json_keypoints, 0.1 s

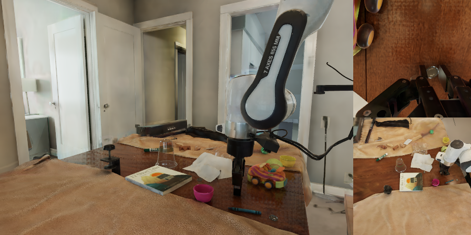R 405 -37 14, 2 0 -100, -26 96 0, 24. Camera 203 552 315, 59 -80 -12, -80 -59 -1
{"arm": {"points": [403.5, -36.8, 134.3, 411.2, -57.9, 14.4, 399.7, -15.7, 14.2]}}

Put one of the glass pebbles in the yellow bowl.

{"arm": {"points": [403.5, -36.8, 134.3, 408.1, -46.5, 14.4, 402.8, -27.2, 14.3]}}
